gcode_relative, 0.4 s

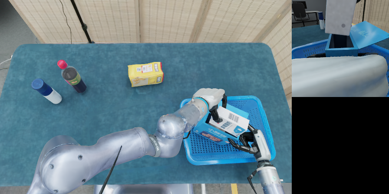R 361 -340 140, 46 88 -9, 88 -47 -3, 51, tips -14 90 121, -28 133 141, -30 78 90, -45 81 82, -56 79 62. L 405 -267 238, -45 -70 -55, 88 -43 -18, 37, tips 9 91 118, 28 125 140, 27 77 85, 41 83 72, 57 79 64. Camera 229 -7 838, 36 0 -93, 2 -100 1

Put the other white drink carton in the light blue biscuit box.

T1 G91 G1 X0.0 Y0.0 Z0.0 A0.0 B0.0 C0.0 S3.3
T2 G91 G1 X1.5 Y-1.9 Z-12.6 A-0.5 B-0.5 C1.4 S0.0
